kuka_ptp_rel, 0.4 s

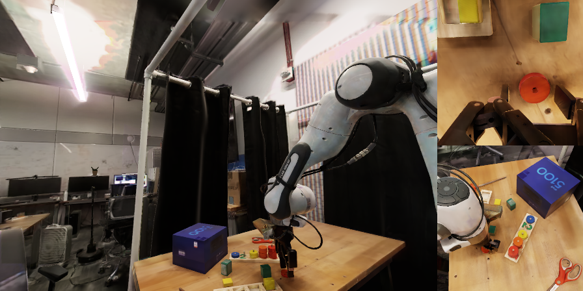R joints 5 6 -7 -141 -3 148 110, 480 -15 19, -1 0 -100, 94 -34 -1, 53. Camera -74 489 392, 90 -41 14, -40 -91 -4

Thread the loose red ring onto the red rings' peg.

PTP_REL {A1 -0.01, A2 -0.01, A3 -0.01, A4 -0.06, A5 0.00, A6 0.07, A7 -0.03}
GRIP(52.6)
